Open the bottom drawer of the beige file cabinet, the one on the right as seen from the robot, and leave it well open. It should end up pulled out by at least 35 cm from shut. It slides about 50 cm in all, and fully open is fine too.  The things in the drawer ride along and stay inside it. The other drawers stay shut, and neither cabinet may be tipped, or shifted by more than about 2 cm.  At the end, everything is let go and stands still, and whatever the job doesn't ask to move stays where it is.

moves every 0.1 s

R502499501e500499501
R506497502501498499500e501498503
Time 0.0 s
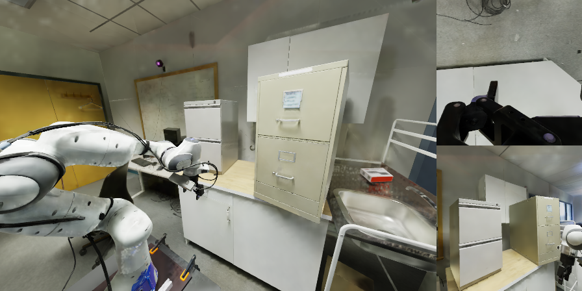C514 R459618423487597520414479546090e391528321

R514494505502496497500e503496506
R524490509504493495500e506493511
R535486512505491493500e509489517
R546483514506488491500e512486523
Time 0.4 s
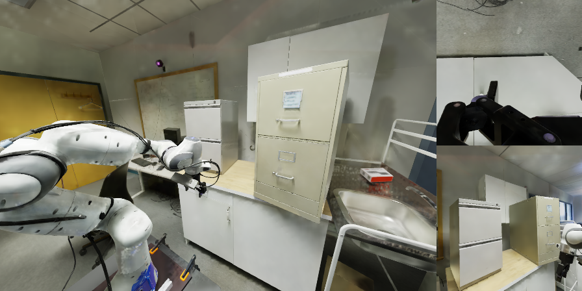C514 R464615425491597523410482540090e392527322

R555481515506486490500e516483528
R564479516506484488500e520481532
R571478516506483486500e523480536
R578477515505482484500e526480538
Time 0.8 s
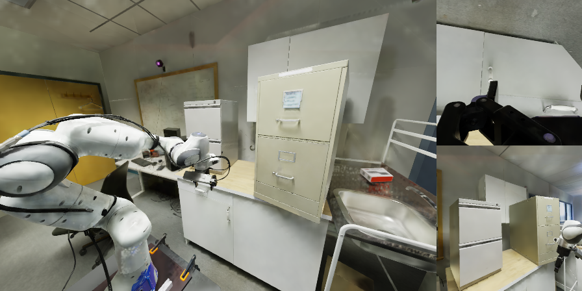C514 R481609429500596529404492525090e396523329

R583476513504481482500e529481540
R588476511502480481500e531482542
R592476508501479479500e534484543
R595476505499478478500e536486544
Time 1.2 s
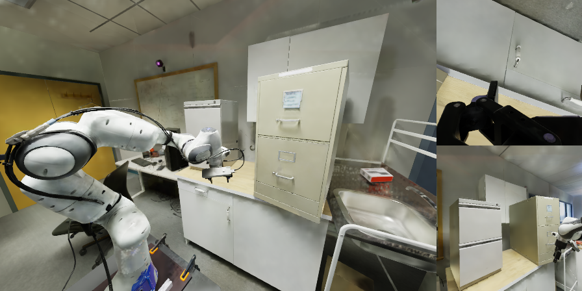C514 R505602431514593534401512506090e402519338

R597477502497478477500e538488544
R597478499495479476500e539491543
R597478496493479476500e540494542
R595479493491480476500e540496541
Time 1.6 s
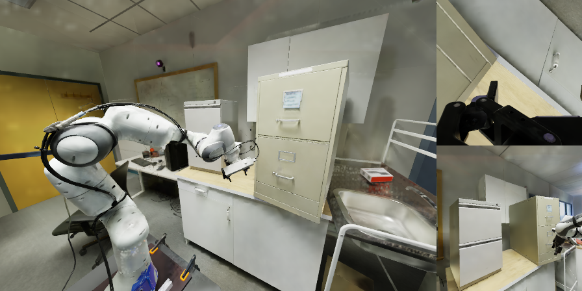C514 R531595430529589534408536485090e411516348

R593480490490480476500e540499539
R589480488488481477500e539501536
R584482486487482478500e538503533
R578482485487484479500e536504530
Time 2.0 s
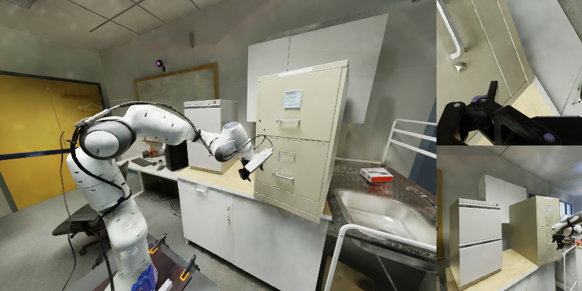C514 R555590425544585531423553464090e421516357

R571483485487485481500e533505527
R563485486487487483500e530506524
R555486488488489485500e527506521
R546487490490491487500e523506518
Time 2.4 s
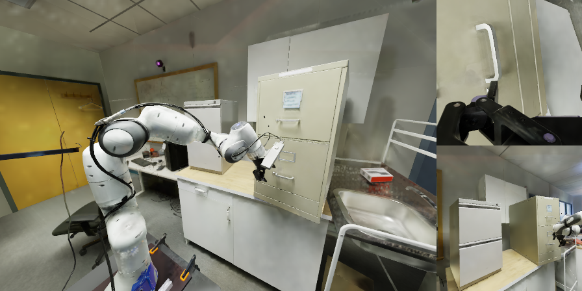C514 R571587420554580527438559448090e428517363

R537489492492492490500e519505514
R528491495494495493500e514504510
R519493498497497495500e510503507
R513494500499498497500
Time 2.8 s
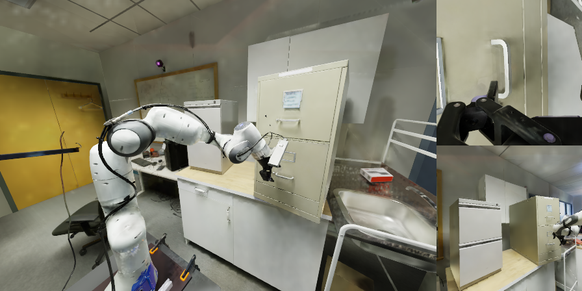C514 R577586419557578525444559442090e431518366

R510495500
R508494500
R507494501
R507495501
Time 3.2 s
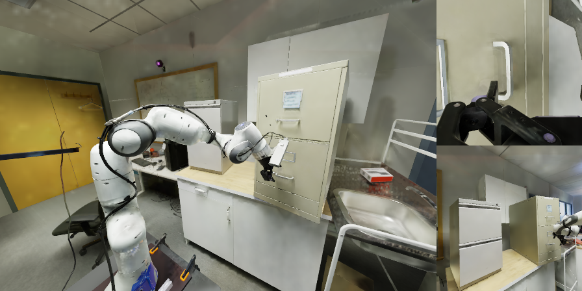C514 R578585418557578525445560441090e432518366

R506496501
R504498501
R503499501
hold
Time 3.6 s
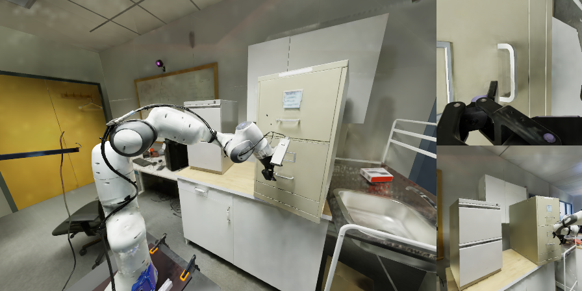C514 R579584419558577526446560441090e432518366

hold
hold
hold
hold
R508505510500500500460
